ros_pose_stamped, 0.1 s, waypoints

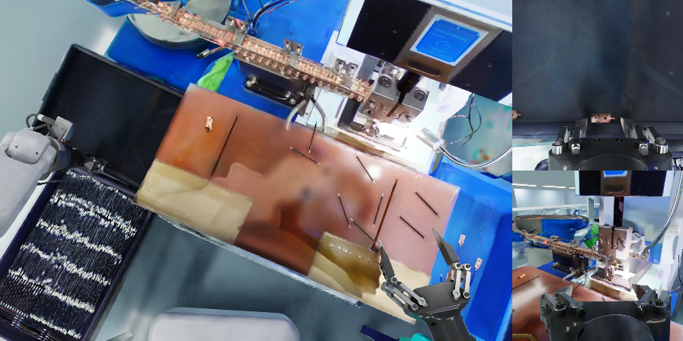R 420 -332 164, 93 25 -26, 26 -96 2, 88. L 640 373 -257, 24 -10 -97, -40 -92 0, 49. Camera 348 -90 771, 27 1 -96, 5 -100 0
right_pose: {position: {x: 0.4202, y: -0.3316, z: 0.1637}, orientation: {x: -0.787, y: -0.112, z: -0.603, w: 0.072}}
right_gripper: {position: 0.0878}
left_pose: {position: {x: 0.6402, y: 0.3726, z: -0.2567}, orientation: {x: 0.971, y: -0.200, z: 0.127, w: 0.024}}
left_gripper: {position: 0.0493}

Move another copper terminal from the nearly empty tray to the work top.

left_pose: {position: {x: 0.6404, y: 0.3741, z: -0.2627}, orientation: {x: 0.971, y: -0.201, z: 0.124, w: 0.022}}
left_gripper: {position: 0.0500}
